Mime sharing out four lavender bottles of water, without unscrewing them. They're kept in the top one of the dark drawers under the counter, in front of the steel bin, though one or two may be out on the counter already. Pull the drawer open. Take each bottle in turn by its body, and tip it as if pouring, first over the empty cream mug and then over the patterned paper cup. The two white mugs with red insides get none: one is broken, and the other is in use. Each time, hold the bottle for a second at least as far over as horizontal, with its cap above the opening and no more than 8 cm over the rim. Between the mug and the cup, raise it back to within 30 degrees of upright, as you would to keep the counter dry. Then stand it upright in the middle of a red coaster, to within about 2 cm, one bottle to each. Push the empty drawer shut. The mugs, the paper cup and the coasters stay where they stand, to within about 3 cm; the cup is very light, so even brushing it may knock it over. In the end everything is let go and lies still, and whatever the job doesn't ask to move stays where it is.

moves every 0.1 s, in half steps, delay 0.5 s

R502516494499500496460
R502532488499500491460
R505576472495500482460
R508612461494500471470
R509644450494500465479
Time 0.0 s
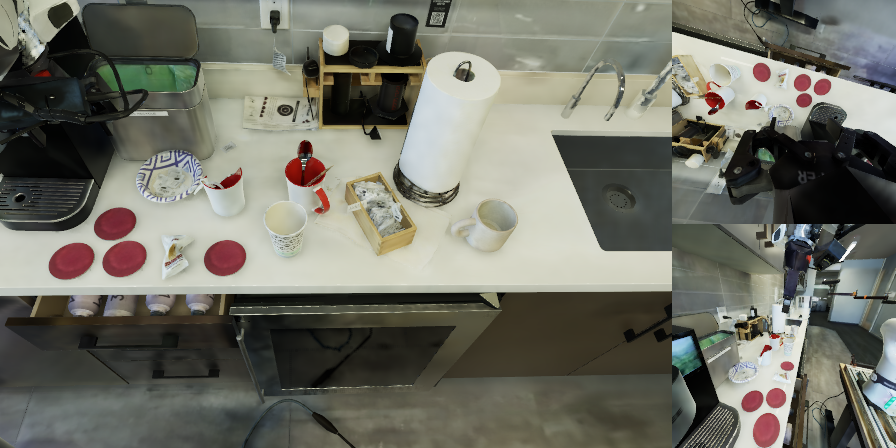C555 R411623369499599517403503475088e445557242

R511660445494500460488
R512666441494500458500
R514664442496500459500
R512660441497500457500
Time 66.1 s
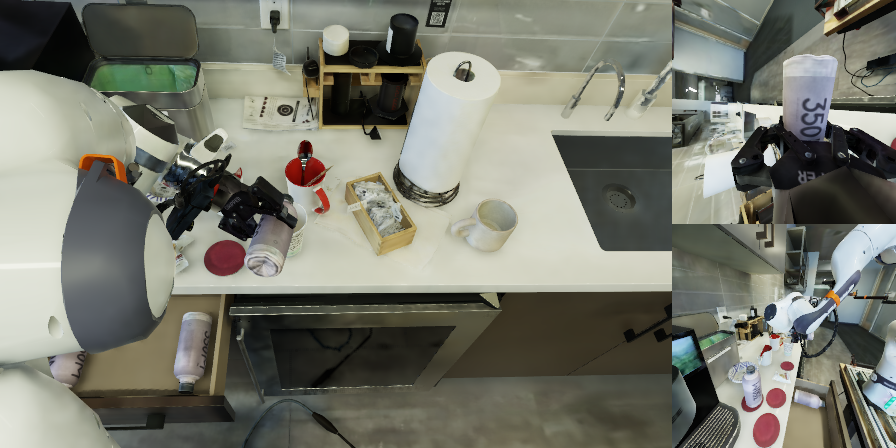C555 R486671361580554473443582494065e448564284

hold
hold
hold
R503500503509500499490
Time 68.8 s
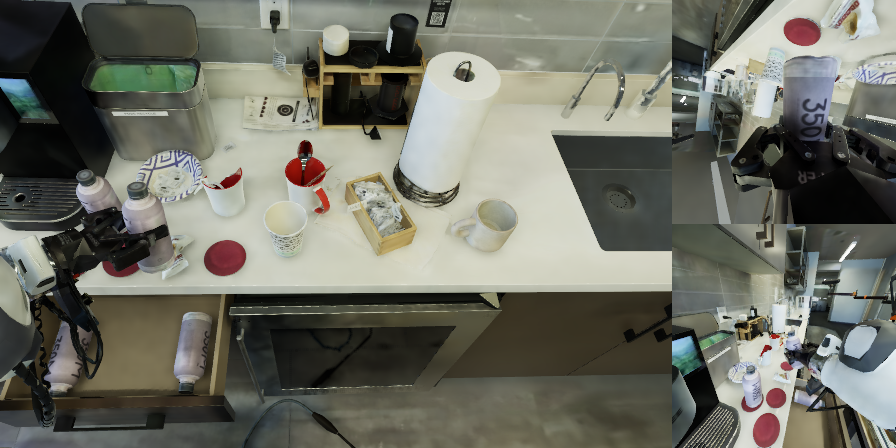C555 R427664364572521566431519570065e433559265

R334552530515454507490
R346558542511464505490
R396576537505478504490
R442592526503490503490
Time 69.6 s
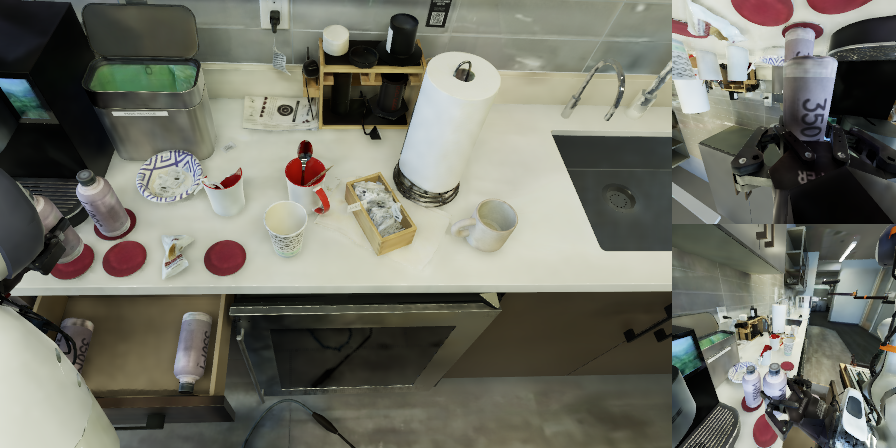C555 R379670370533504594406502533065e423569286

R490516497502494501490
R491512495499492502490
R492510493499492502490
R494510494499492502490
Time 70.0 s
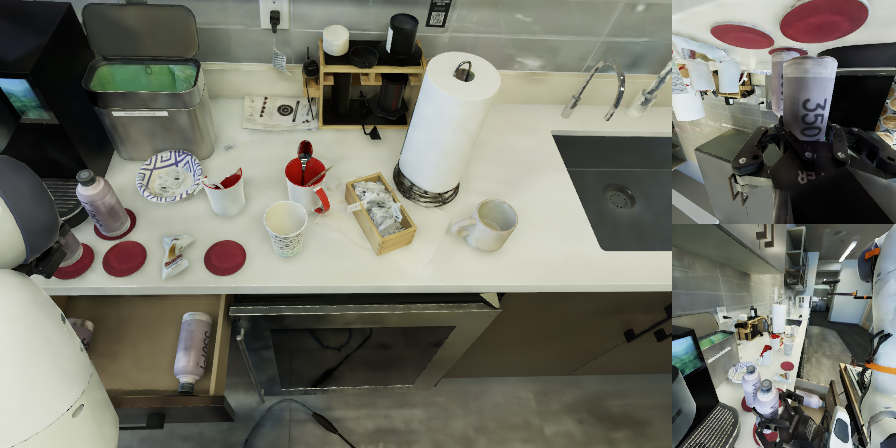C555 R373680373532504595405501532065e418579297

R496510492499494502490
R499510491
R500508494
R499504496
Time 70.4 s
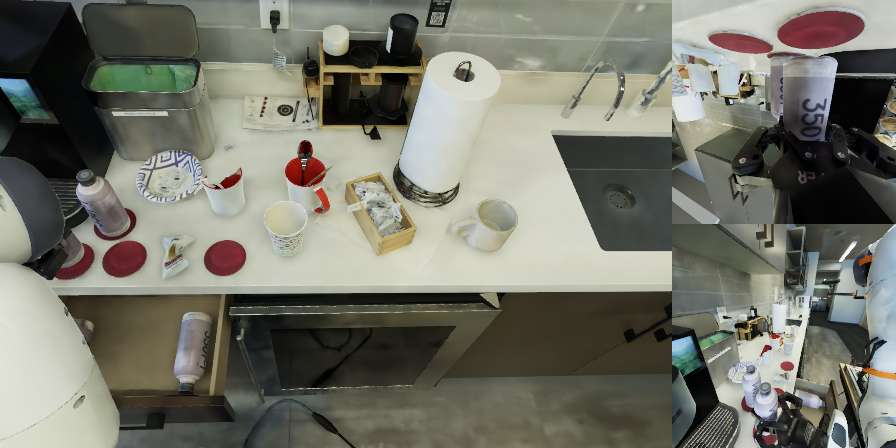C555 R373683374532503595405501532065e417581299

hold
hold
hold
hold
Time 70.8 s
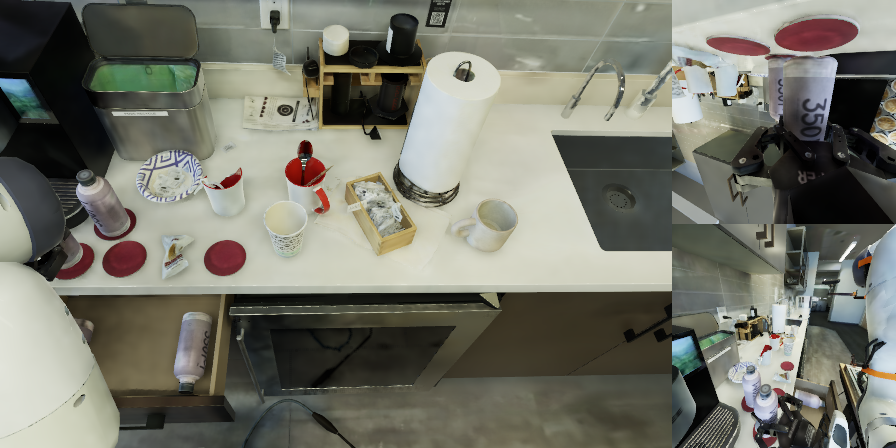C555 R372684373530503595405501530065e417582300

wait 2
R499496502
R499498502
R499500502
R501508504
R500514506
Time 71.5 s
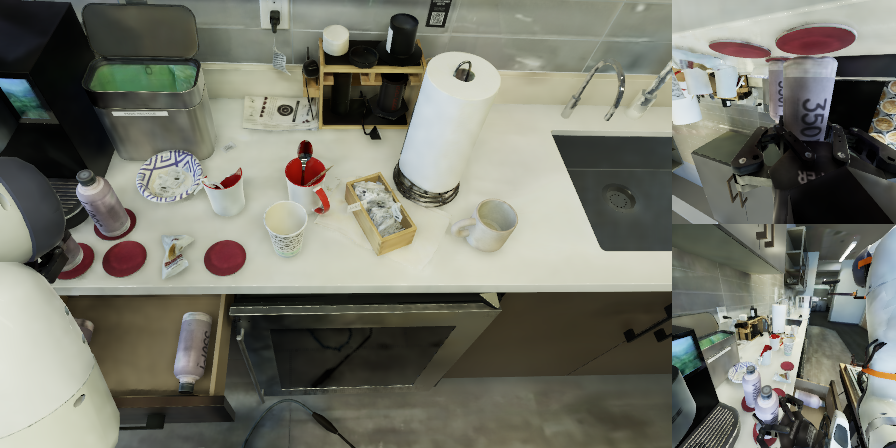C555 R372684373529503596404501529065e416582300

R501522509
R501530509e501530532
R500530508e503532537
R501530509
R504522508
R503514505
R503506503502506501524
R501504503502504501524
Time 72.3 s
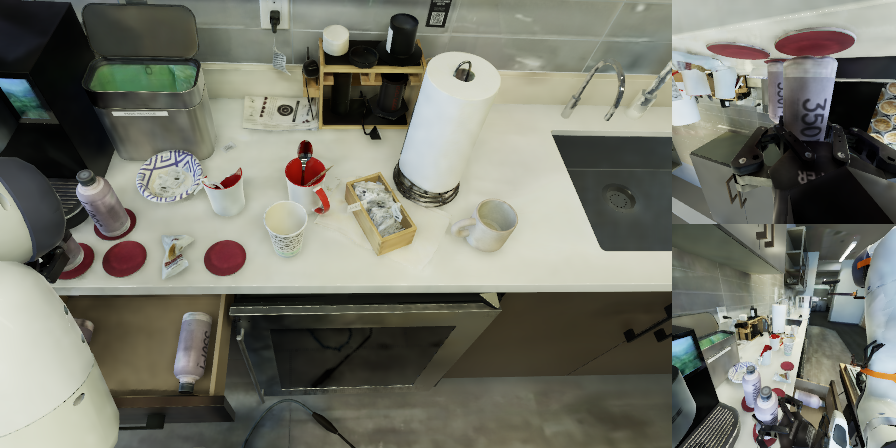C555 R371686373528503596404501528065e416582300

R501504503502504501524
R503506503500502500517e510516520
R502506501500502500508e508512515
R502506501
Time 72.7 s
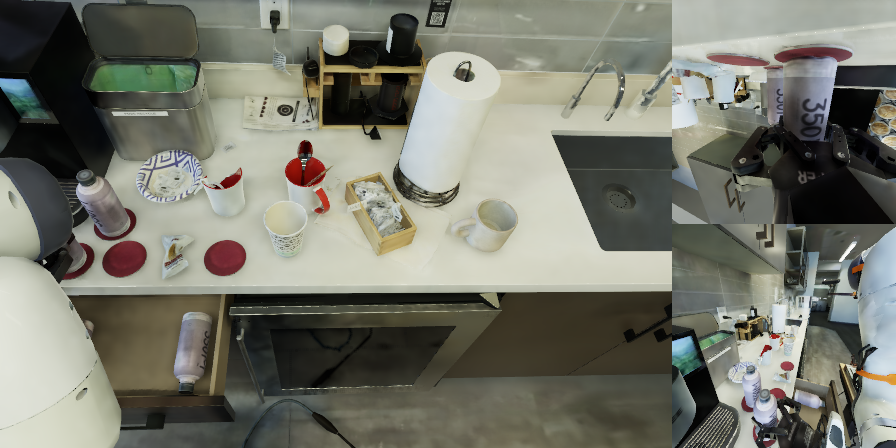C555 R371688374527504596404501527065e416584302

hold
hold
R499496497
R499494497
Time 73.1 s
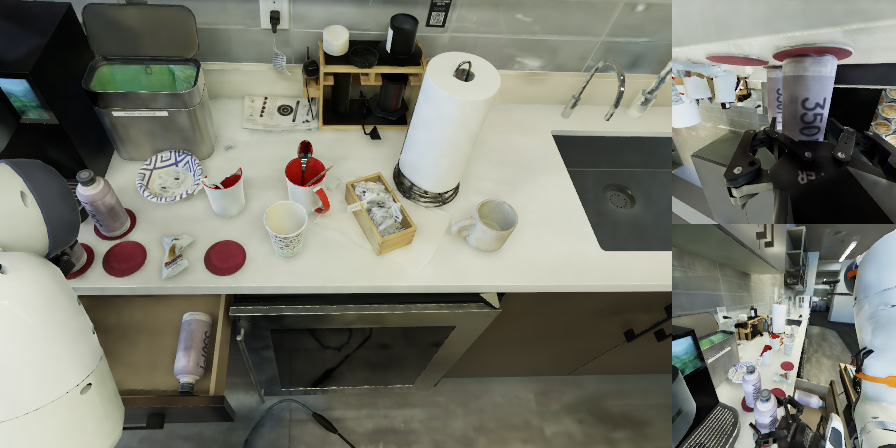C555 R371688374528503596404500528088e417586304

R498496499
R500496500
R500496500
R500496500
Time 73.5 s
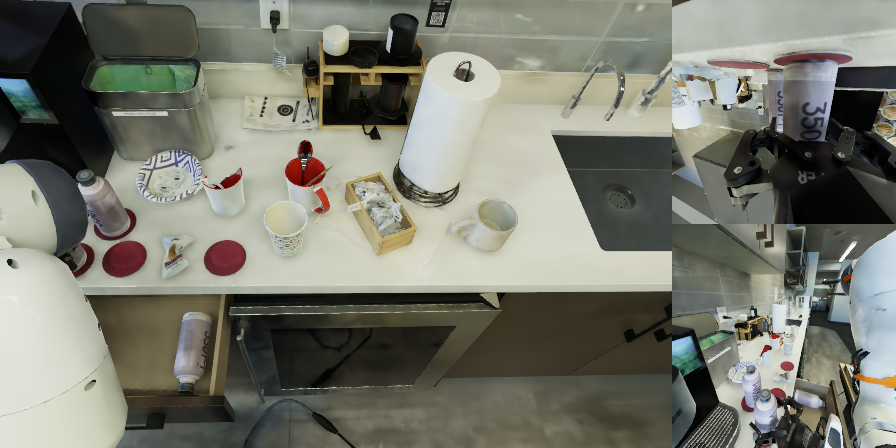C555 R372689374529504596404499529088e418587306

R500496500
R500496500
R500496500
R500496500
R500496500
R500496500
hold
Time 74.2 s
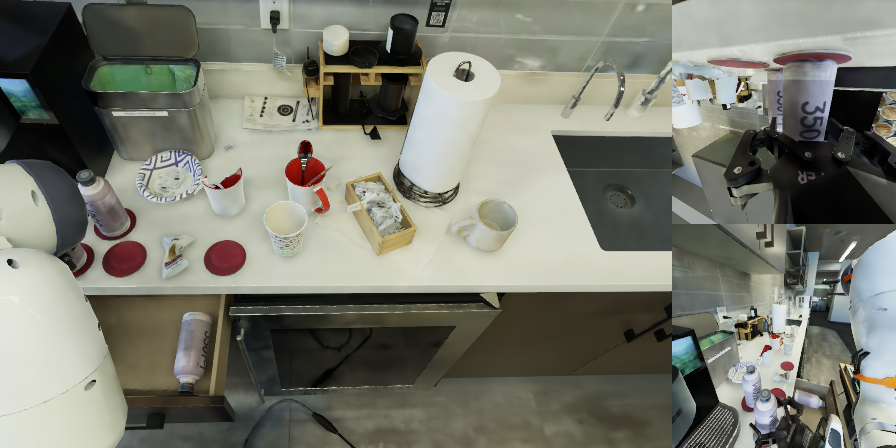C555 R372689374529503596404500529088e418587306

hold
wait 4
R497498489
R495496477
R488490452
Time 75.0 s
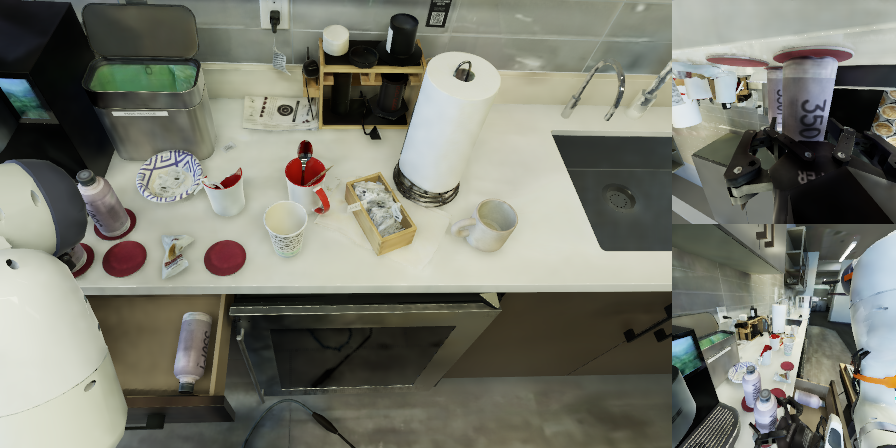C555 R372689374529503596404500529088e418587306

R484484430
R490482413491502495490e500482481
R494482406486500491490e508470475
R515490411471498480492
R533496420458498472500
R552504428442496465500
R560506435433494460500
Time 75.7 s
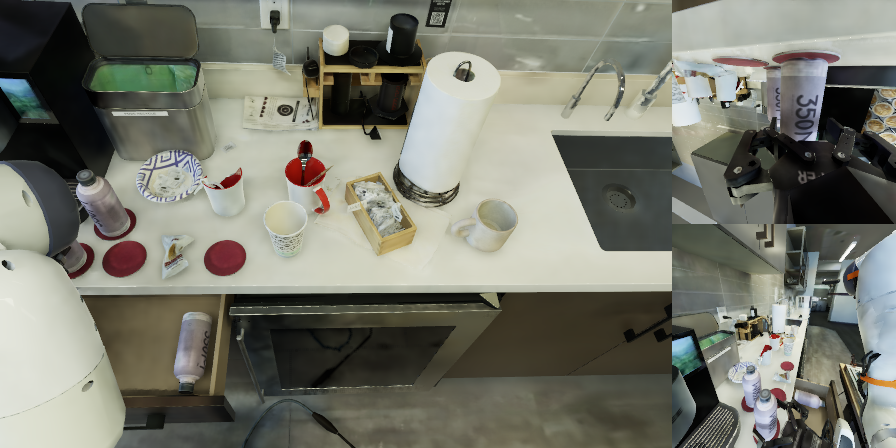C555 R369688368528504596404501528087e417586304

R566502437430492457500
R566500435430490457500
R565500432432490458500
R563500432432490458500
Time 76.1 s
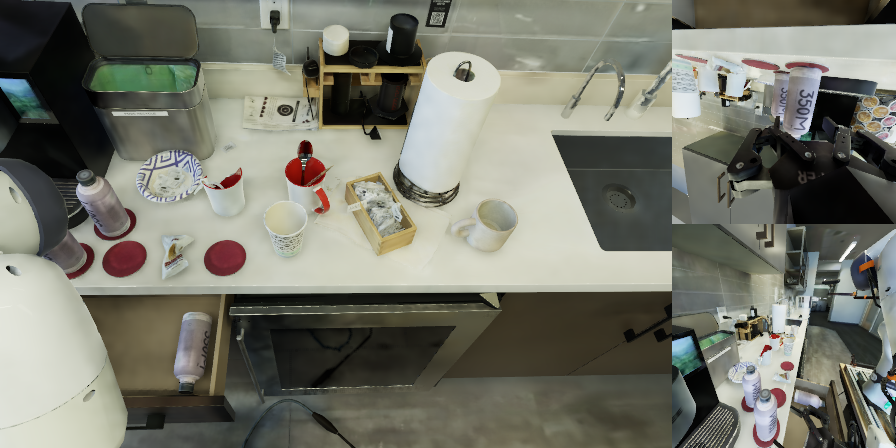C555 R368688354527515595404515525078e419580299

R556500436434490463500
R550498440437490468500
R538490451446490479500e462484287
R528484458449492488500
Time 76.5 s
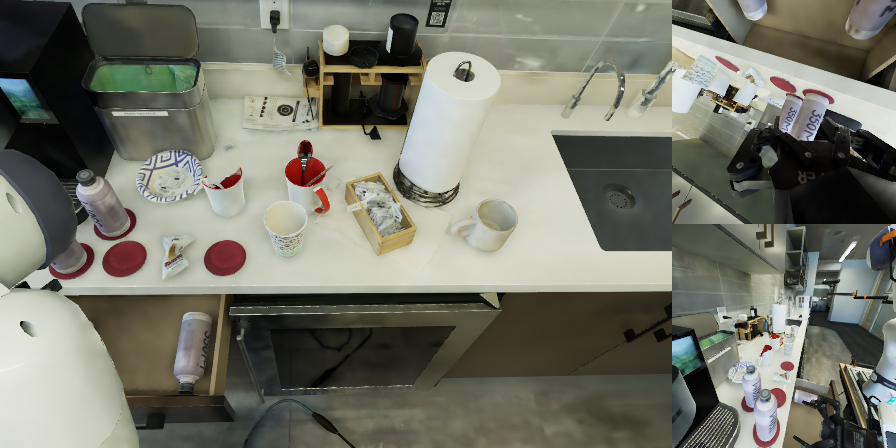C555 R376691344530544585410543510078e429568286

R511488457450494505500
R502498453447496517500
R496508453445500529500
R492512451444504537500
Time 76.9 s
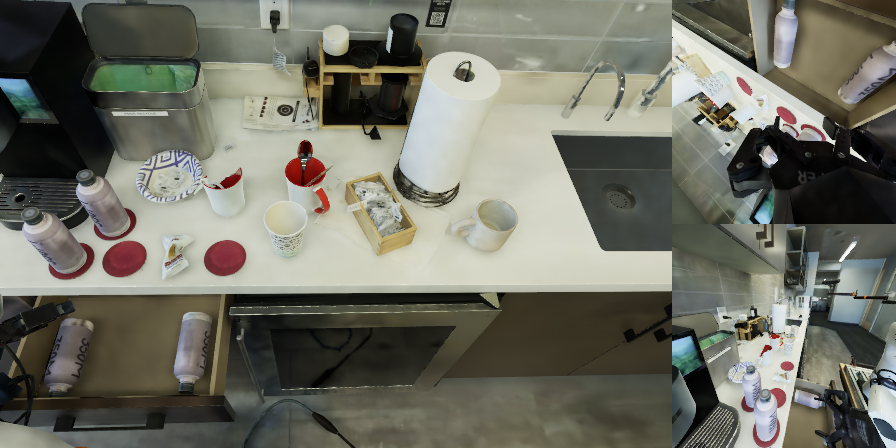C555 R386696331539568562421559485078e431559261

R486516452445510550500
R479518452447514557500
R478518451447518561500
R475520452449520564500
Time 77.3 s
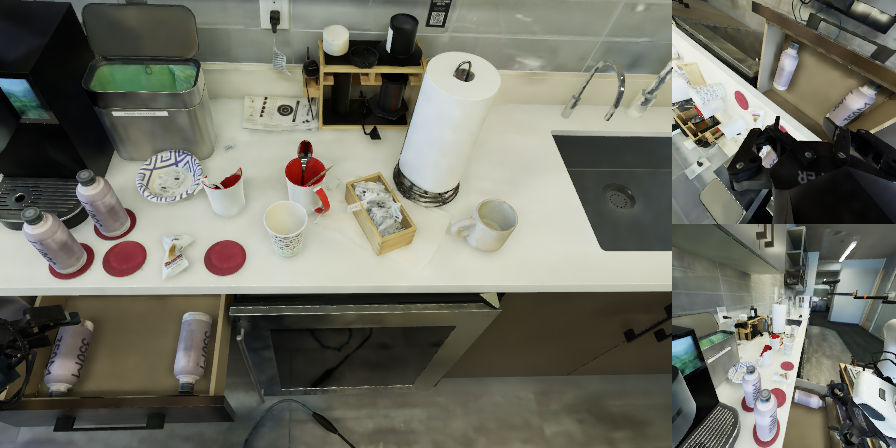C555 R389695324540581544423555468078e430558244

R471526464456522562500
R469534478459524556500
R462558507471530545500
R456578534480534536500
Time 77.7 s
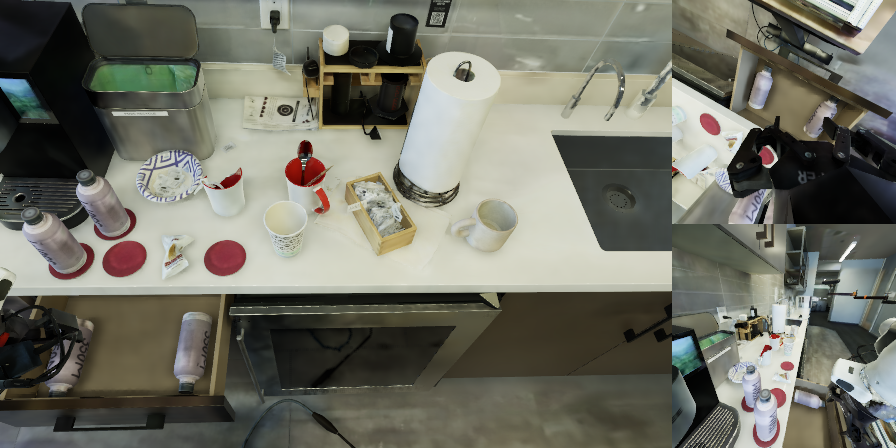C555 R388699315518598511411522459078e437557242

R447604567493538523500
R440620592502540515500
R438620598504538508500
R442618593503534503500
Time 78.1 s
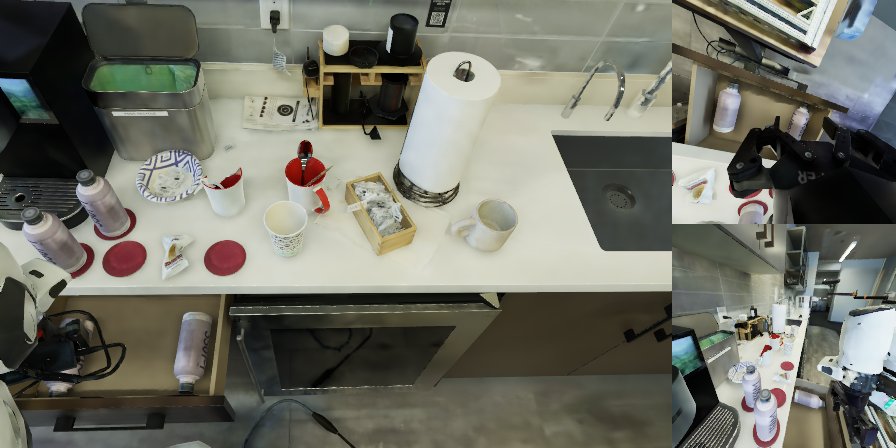C555 R385701309487598488407484468078e441557247

R450598572502528501500
R457576556501522503500
R470550537499516502500
R480530525499510504500
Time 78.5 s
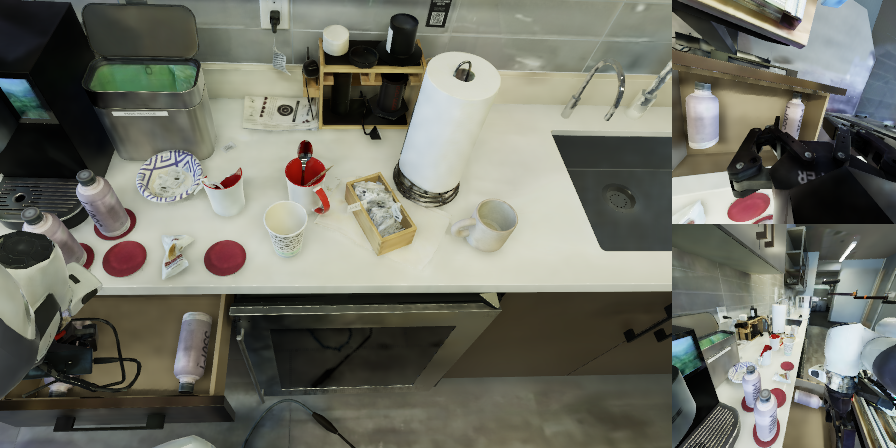C555 R380712317471595491406470484078e435559264

R486518519497508503500
R489512513497508503500
R492510512497508501500
R493510510497508501500
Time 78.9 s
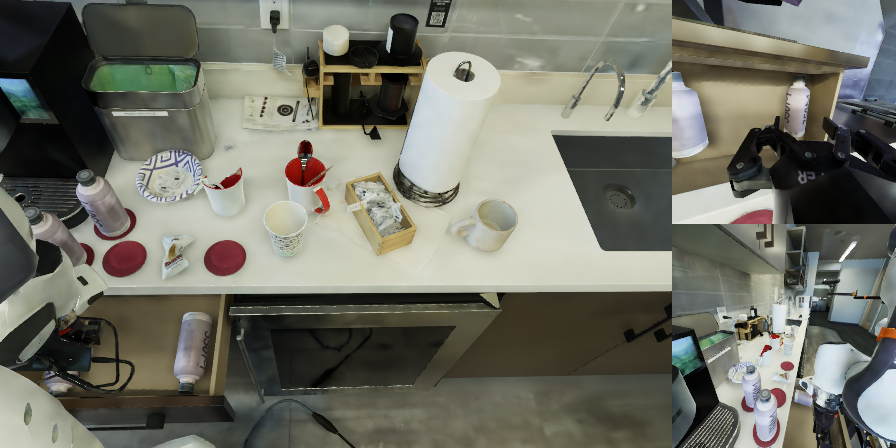C555 R375724326471596497405470493078e425566280

R493510508497506501500
R494510505
R497508503
R497504501
